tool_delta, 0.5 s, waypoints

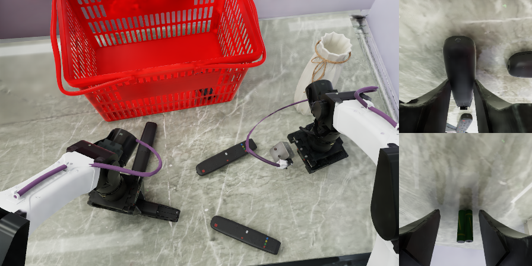R 303 852 370, 2 100 0, -41 1 91, 53. L -151 850 234, 2 100 -1, 24 0 97, 32. Camera 870, 0 90 44, 100 0 0

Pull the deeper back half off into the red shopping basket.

R510503484498499500501 L500500500500500500468
